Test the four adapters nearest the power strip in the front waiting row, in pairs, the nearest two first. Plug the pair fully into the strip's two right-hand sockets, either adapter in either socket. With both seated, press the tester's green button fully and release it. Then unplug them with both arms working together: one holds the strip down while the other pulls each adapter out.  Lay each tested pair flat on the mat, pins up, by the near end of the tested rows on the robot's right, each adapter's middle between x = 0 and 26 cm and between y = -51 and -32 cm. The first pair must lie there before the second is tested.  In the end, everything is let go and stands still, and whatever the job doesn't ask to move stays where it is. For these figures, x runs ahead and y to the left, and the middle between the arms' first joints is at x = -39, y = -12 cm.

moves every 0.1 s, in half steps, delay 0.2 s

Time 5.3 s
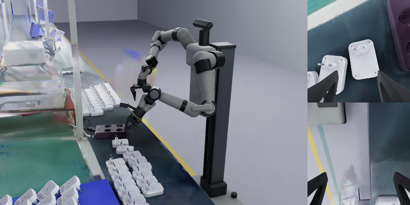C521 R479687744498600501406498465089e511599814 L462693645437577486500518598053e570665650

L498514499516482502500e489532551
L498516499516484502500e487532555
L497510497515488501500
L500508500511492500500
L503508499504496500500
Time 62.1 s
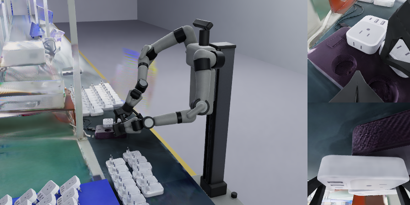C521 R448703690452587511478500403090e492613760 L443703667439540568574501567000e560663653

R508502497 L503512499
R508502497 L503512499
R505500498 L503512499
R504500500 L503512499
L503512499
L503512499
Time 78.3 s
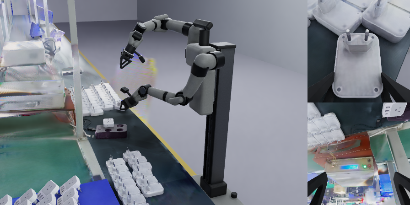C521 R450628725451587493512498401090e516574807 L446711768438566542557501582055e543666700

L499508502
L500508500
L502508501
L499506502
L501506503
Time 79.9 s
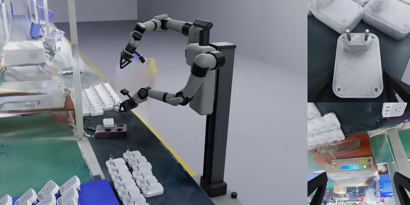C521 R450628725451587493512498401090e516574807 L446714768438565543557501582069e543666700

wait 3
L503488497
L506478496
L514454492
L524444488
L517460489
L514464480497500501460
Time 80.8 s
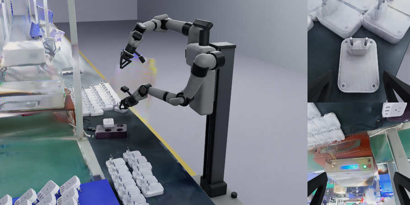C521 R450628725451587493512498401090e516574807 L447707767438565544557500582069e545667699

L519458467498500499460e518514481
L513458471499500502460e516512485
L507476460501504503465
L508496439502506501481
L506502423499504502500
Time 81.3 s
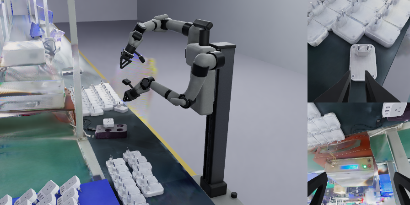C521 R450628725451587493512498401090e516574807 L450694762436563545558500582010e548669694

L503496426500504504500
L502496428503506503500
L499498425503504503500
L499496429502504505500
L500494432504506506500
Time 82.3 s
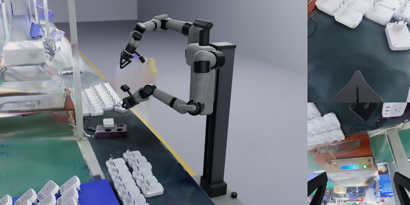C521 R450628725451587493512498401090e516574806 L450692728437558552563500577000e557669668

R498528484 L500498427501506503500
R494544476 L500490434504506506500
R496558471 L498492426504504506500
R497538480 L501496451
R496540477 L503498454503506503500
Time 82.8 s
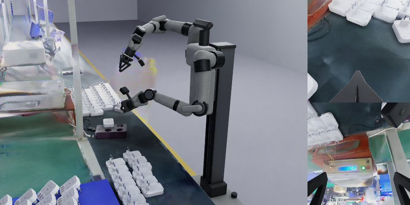C521 R449633721450586493512499401090e513576804 L449691711437552557566499575000e562667658

R492550471 L502490445504508506500
R493566463 L498492422502504505500
R494546476 L501502447
R492544476 L502500456503504503500
R488556470 L498496448505506504500
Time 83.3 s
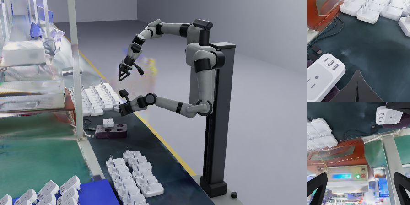C521 R448644714451587493512500401090e506582799 L448689696437549560569500573000e566664651

R492572460 L497498428503504503500
R498554471 L501502453
R494548472 L500496455503504503500
R486554469 L499494442504504506500
R491570462 L498500422502504505500
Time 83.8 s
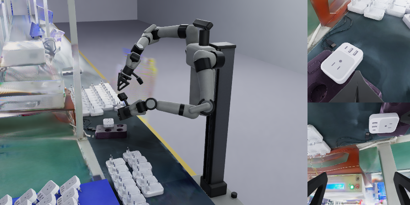C521 R447656707451587493512500401090e500589793 L448688684438545564572499570000e568661647

R500554472 L500502451
R495548473 L498510465
R489556468 L497518463503502503500
R490566464 L496528454
R498572461 L498524467
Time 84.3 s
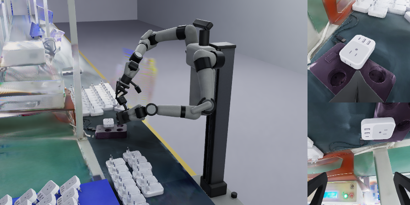C521 R444668700450586494512500401090e495597786 L448690670439542567574500568000e568660645

R493568461 L496518483
R493572461 L494516487
R499548476 L497510490
R499544485
R496544488 L497496501
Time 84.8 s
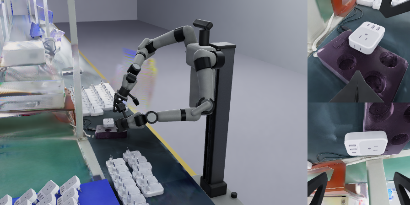C521 R442684691451587494512500401090e491607776 L448696664439542567573499568000e566660646

R496550488 L497496501
R501538492 L497494501
R499530497
R497526501
R499530504
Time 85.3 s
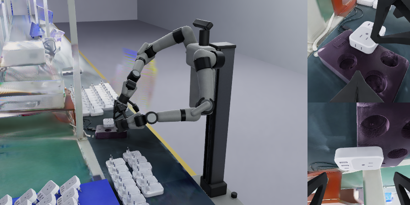C521 R442692688451587493512499401090e491613772 L447696663438541567573499568000e566660646

R499526504
R497520501
R499516504
R499516502
R499516504
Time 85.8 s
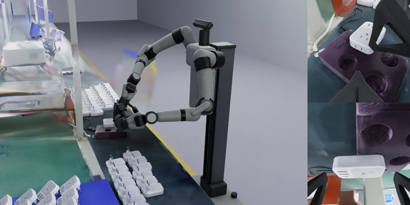C521 R442696688451587493512499401090e491615771 L447696663438541567573499568000e566660646

R497518503
R497518503
R499514504
R499510502
R499506504
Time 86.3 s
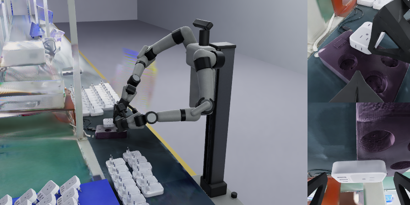C521 R442699688451587493512499401090e491617770 L447696663438541567573499568000e566660646

R499506504
R499506504
R499506504
R499506504
R497504503
hold
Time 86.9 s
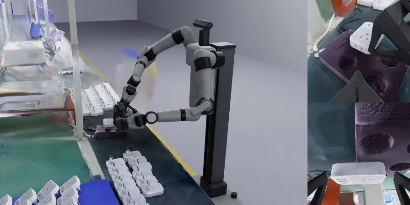C521 R442699688451587493512499401090e491617770 L447696663438541567573499568000e566660646

hold
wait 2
R496502500501496498500 L496508505
R491504501501492496500 L491516512
R483506500503490497500 L484528515
R481504495501492498500 L481532521
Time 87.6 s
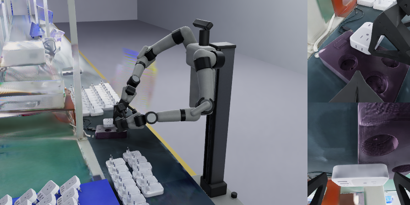C521 R441701689452587493513499401090e491617770 L447696663438541567573500568000e565660646

R485498490 L485524518
R485500490 L491516512
R482504491 L493514506
R482504491 L498518506
R488502493 L499516504
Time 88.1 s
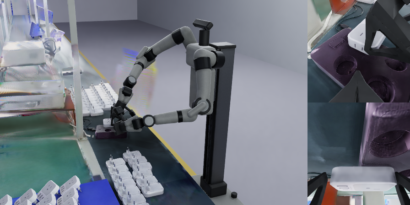C521 R437703689453588492517500402090e491618767 L444702667439541568574499567000e562661650

R490502494 L499512502
R490500492 L500512500
R491500495 L502512501
R494500493 L502514501
R496500494 L503516499
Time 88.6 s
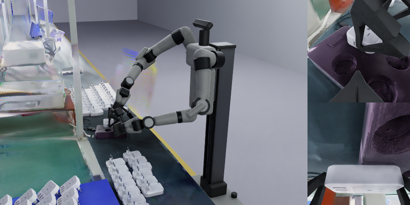C521 R434704688453588492517500402090e491619765 L444703667439540568574500567000e561661650

R496498494 L503518499
R498498495500498500460 L503514499
R500496496500498500460 L503514499
R498496499500500500460 L503514499
R498498499500500500460 L503514499
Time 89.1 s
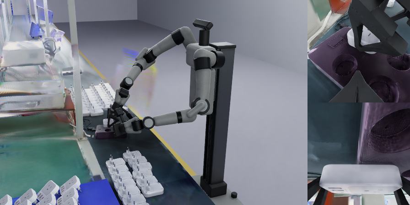C521 R433704687453588491518500402082e491619764 L443703667438540568574501567000e560661651

R498498499500500500460 L503514499
L503514497
L503512499
L503514499
L503514499
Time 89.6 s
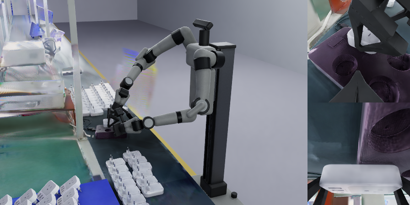C521 R433704687453588491518500402082e491619764 L443703668438540568574501567000e560661651

L503512499
L504512500
L503514497
L504512500
L503512499
L503512499
L504512500
L504512500
R500496500 L503512499
R500492500 L503512499
R499484497 L504512500
R500476496 L503512499
R497462497 L503512499
R496452499 L503512499
R498442499 L504512500
R505438504 L504512500
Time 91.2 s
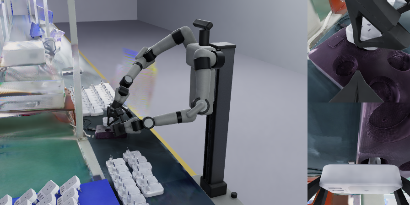C521 R432700687453588491518500402082e490617764 L443703668438540568574501567000e560661651

R509434505496502494490 L505510498
R510438506492502488490 L508508497
R516456515484504481490 L520490488
R521468519475506476490 L534474479
R525478518474508473490 L538458485511496500540
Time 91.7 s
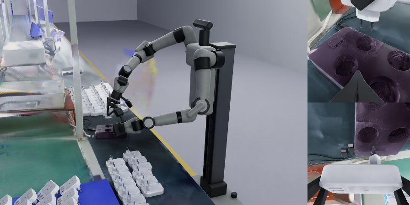C521 R433686687458590488516494402082e490609769 L444703667438540568574501567000e561662650

R523480517474508473490 L537450497519492501540
R529482513473506470490 L535458520528490500540
R530482516471506470490 L536464535534488500540
R528480517471506470490 L534468541536486501540
R530480516471506470490 L532468540536486501528
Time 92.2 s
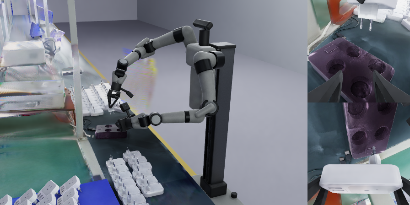C521 R438679690476592469506469405082e491607780 L452692669435529570571491570048e573664648

R530478516471508470490 L530466539536486501512
R531478514471508470490 L529462541538486502500
R528476515471506470490 L530460544540486502500
R529476513471506470490 L530460546540486500500
R527478513473506470490 L530462544539486500500
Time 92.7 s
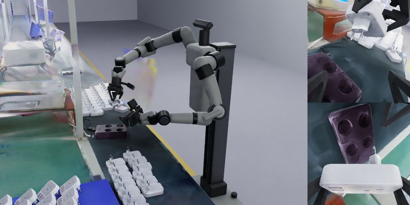C521 R443673694496585447489447416082e494608789 L459683679427505568563470571083e584671656

R527478513474506473490 L531458542538486502500
R527476513472508472490 L531458542540486502500
R529474513471508470490 L530460544540486500500
R529474513469508469490 L530460546540486500500e541512554
R527472513469508469490 L530456544542486503500e540508552
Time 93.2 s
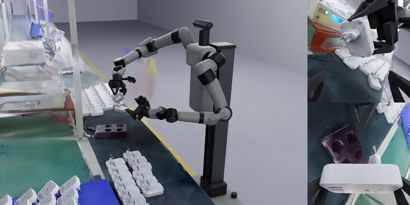C521 R448667697510569429469434431082e496609796 L467673689419483556556448565083e595678669

R527472513470506471490 L527456536537486504500
R524476511475506476490 L523462528531488503500
R519480507481504482490 L516470519525490503500
R521478508478504479490 L513478511518492503500
R523476507477504476490 L510480508515494501500e512496507
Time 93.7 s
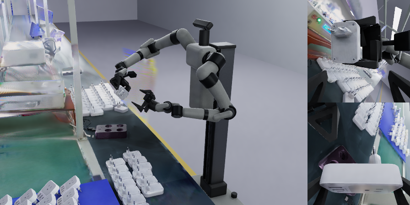C521 R453661701518548414450430450082e499612801 L473664700415468541551431551083e603680682

R519484507483504483490 L507484503510494502500e509496493
R517486506486504486490 L504490501
R518484505484502485490 L501494498
R516486504486502486490 L501494498
R516490504488502487490 L501496496e499496480
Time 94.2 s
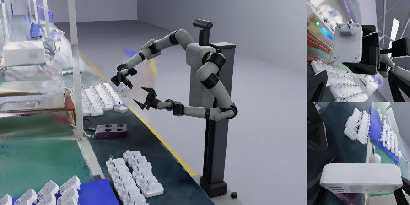C521 R455656702520533408439430462082e501613804 L475662702413464534549427547083e606679684

R514488503487502489490 L500494496e499496476
R516490502489502489490 L498496499
R516492502490502488490
R514490503491502490490
R510494502494500493490
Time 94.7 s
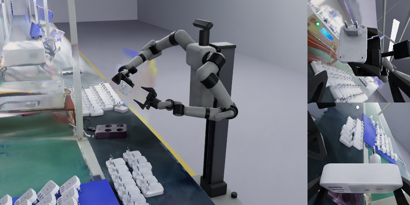C521 R457654703520523405433433469082e502614805 L475661702413464534549427547083e606679682

R511496500496500494490 Le500496483
R510498497 Le499496485
R510500497
R509498499
R509498499
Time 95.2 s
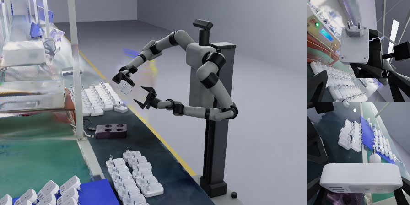C521 R457653704520520404431434472082e502614806 L475661702413463534549427547083e606679680

R505498498
hold
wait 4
L486496503498502499500
L472492506
L455482513497504501500
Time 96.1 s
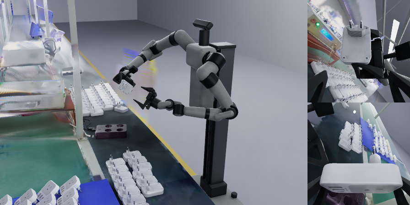C521 R458653704520519404430434472082e502614806 L475661702413464534549426547083e605679680

L445478520497506503500
L448478519497506503500e441504486
L458478516e451502488
L469482514
L474484512
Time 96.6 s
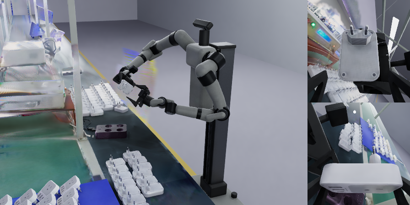C521 R458653704520519404430434472082e502614806 L464658705415464537551428547083e594680678

L485492507500500500460
L492496503498500499460
L499500502498500499460
L499500502498500499460
L499500502498500499460
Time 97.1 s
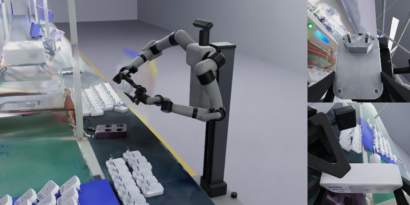C521 R458653704520519404430435472082e502614806 L460656706415463537551428546055e589680678

L499500502498500499460
hold
hold
R502500501501498503514
R501500503501498503509
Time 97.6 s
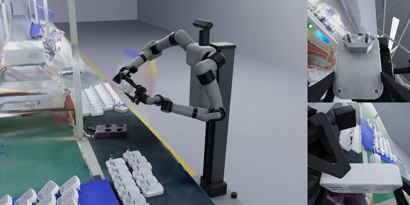C521 R458653704520519404430434473082e502614806 L460656706414464537551428547056e589680678

R502500501500498500508
hold
hold
hold
hold
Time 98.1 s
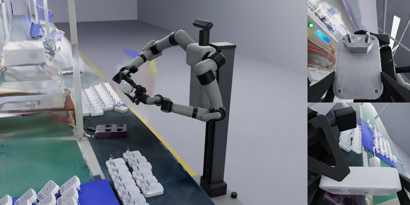C521 R459653704521518404430434472089e502614806 L460656707414465537550428548056e588680678

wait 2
R496502505
R492502510
R483504528
R474498539
R472472545
R474454550
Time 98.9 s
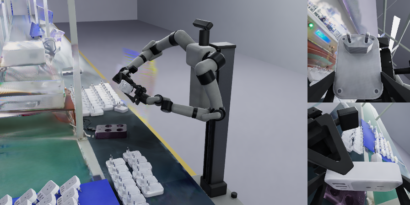C521 R458653706523518404430435471089e502614806 L460656707414465537550428547056e588680678

R482458536 Le498496489
R485450528 L498504506496502499490e494496483
R492438527 L494506510492502499490
R491432529 L492508510490502498490
R488432532 L487518523482506495490
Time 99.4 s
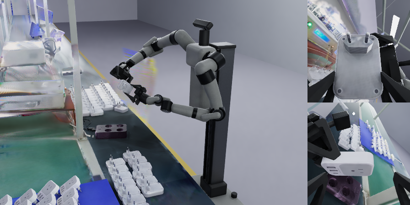C521 R454644715522518404429436472089e505609810 L460656707415465539551428547056e588680676

R492434531 L482528531473508492490
R493446523 L484524530477508493490
R494460517 L482524531473508492490
R496472511 L477534543466510489490
R495482507 L474538546461512489490
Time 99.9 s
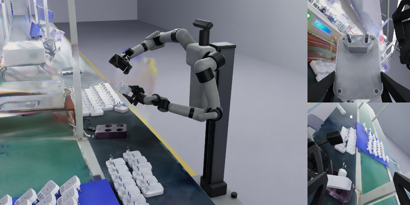C521 R452630722522518404429435472089e508600813 L456661713415475547551435556056e582678672

R497490503 L471536542461512489490
R497496501 L471534542461512489490
R497496501 L472530545462512492490
R497498501 L472528541462510492490
R497496501 L472528539465510491490
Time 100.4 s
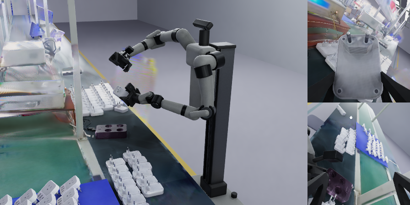C521 R452627723522518404430435472089e509599813 L450671725420502560552450570056e571674667

R497496501 L472526541464510493490
L471528542462510492490
L472530545461512489490
L469526542462512492490
L469524542464510493490
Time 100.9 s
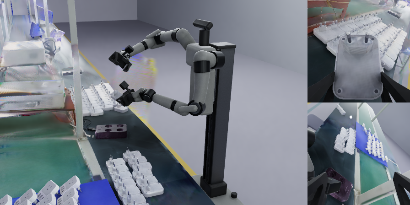C521 R451627723521518404430435472089e509599813 L444681735428529563555469577056e556668667

L472524541464510493490
L471524542464512493490
L468524544462512492490
L474530541466510493490
L478534541472510496490
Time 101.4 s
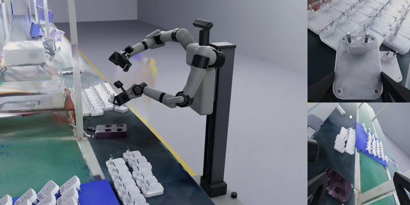C521 R451627723521518404430435472089e509599813 L438691745438555556561489578056e540659673

L486550525484506496490
L494554510493504497490
L497544507
L500540504
L500528511
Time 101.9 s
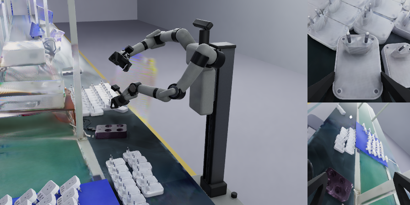C521 R451627723521518404430435472089e509599813 L434703750443567548565500576056e531652682

L501524509
L502522507
L500516506
L500510506
L500506506
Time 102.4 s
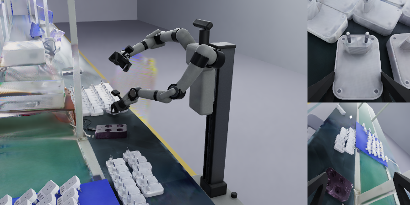C521 R451627723521518404430435472089e509599813 L434710750443567548565501576056e531653684

L500508506
L500510504
L500506506
L498504506
L499504504
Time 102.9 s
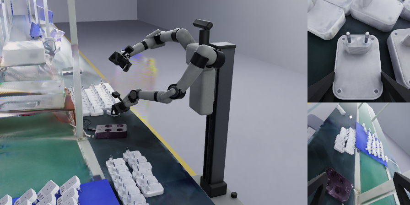C521 R451627723521518404430435472089e509599813 L434713750443567548565501576056e531653685

L499504502
L499504502
hold
L502504501
L502504501
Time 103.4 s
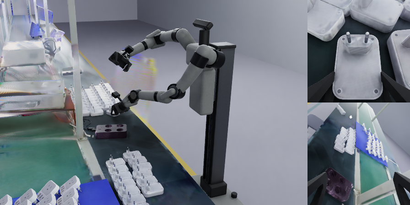C521 R451627723521518404430435472089e509599813 L434713751443566549565501576056e531653686

hold
hold
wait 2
L502502501500500500515
L502502501500500500515
L502502501500500500514
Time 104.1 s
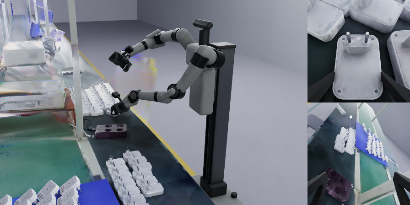C521 R451627723521518404430435472089e509599813 L434713751443566549565501576056e531653686

hold
L498496499
L498496499
L498496499
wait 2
L501484496
L507470494
L516448487
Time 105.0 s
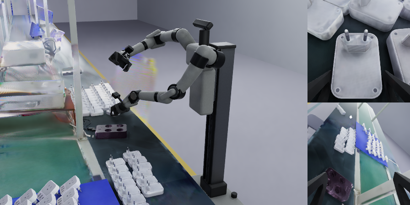C521 R451627723521518404430435472089e509599813 L434713751443566549565500576069e531653685

L522430476
L523428457496494499485
L528438444494488498485
L530470428496482494491
L526488422496478494500
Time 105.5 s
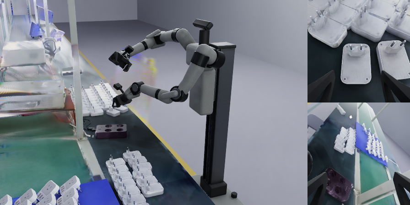C521 R451627723521518404430435472089e509599813 L439697748442565549565499576058e535655677

L529502419495476492500
L524508454497486492500e533534498
L518504453498486495500e536538507
L525502445500482494500
L530496432500478494500
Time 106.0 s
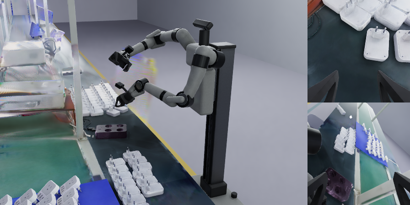C521 R451627723521518404430435472089e509599813 L443692731437568538551500586053e542660670

L523506447498482495500
L523506451498484495500e533532521
L527500440497480492500e538538529
L529496430499476491500
L521500461500486494500
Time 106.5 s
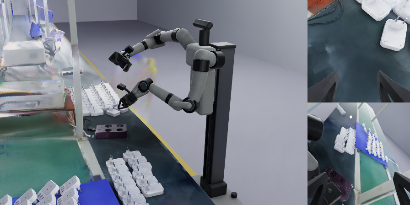C521 R451627723521518404430435472089e509599813 L448690717433570527537500593053e551667672

L519500456500486496500
L525498439498480495500e528524528
L529496423498476493500e530526535
L523504462503486493500
L521498463502486494500
